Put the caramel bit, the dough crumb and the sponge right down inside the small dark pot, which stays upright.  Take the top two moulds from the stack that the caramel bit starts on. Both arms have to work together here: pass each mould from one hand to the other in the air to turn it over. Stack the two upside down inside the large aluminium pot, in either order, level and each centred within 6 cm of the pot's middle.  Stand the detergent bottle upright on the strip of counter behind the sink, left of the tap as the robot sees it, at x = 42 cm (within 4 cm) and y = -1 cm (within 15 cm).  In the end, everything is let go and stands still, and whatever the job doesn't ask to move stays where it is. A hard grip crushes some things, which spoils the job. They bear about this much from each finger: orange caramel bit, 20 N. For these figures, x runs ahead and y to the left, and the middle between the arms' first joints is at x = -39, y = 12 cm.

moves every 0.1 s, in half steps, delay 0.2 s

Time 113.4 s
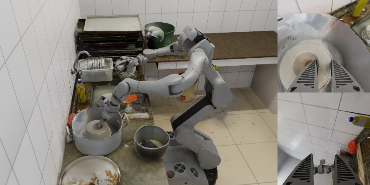C534 R458747682442484420472596501069e588752762 L441792578459588524548499588045e548680538

L509526495
L507520493
L501514492
L499514494
L499516494
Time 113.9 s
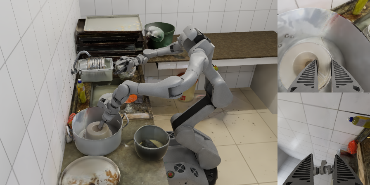C534 R458747682442484420472596501069e588752762 L441796578459588524548499588045e548683538

L499512494498500500520
L498506496498500500520
L500504498498500500518
L500504496
L500502496
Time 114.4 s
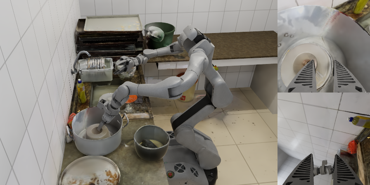C534 R458747682442484420472596501069e588752762 L441798577459588523548499588063e548683539

L502502496
L502504496
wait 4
L500454498
L502406498
L500374502
L506372501
L508372499
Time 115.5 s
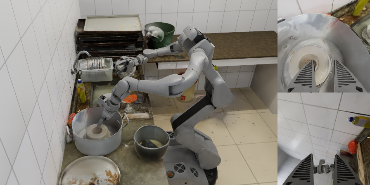C534 R458747682442484420472596501069e588752762 L441787576460589522548500588063e549679538

L510372499
L506420501e514478497
L500468502
L504504500
L504502502
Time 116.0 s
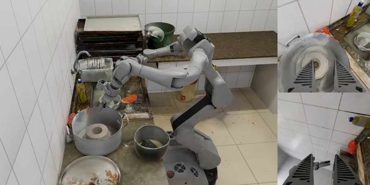C534 R458747682442484420472596501069e588752762 L443762576459588523548500588063e554669537

hold
hold
hold
hold
hold
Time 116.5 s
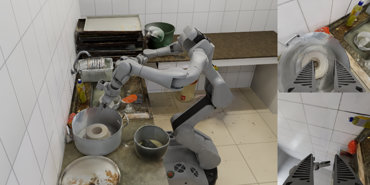C534 R458747682442484420472596501069e588752762 L443762576459588523548500588063e554670537

hold
hold
hold
hold
hold
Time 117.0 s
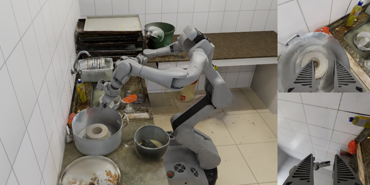C534 R458747682442484420472596501069e588752762 L443762576459588523548500588063e554670537

hold
hold
hold
hold
hold
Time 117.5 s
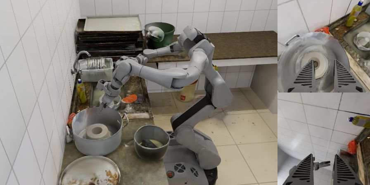C534 R458747682442484420472596501069e588752762 L443762576459588523548500588063e554670537

done
